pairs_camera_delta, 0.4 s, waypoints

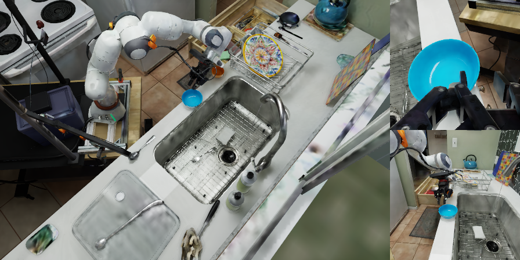R -18 -247 1442, -54 79 29, -53 -59 60, 40. Camera 1230, 0 -45 -89

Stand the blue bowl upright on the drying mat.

position x=-25 y=+30 z=+12 rotation rx=-0.2 ry=+1.9 rz=-0.7
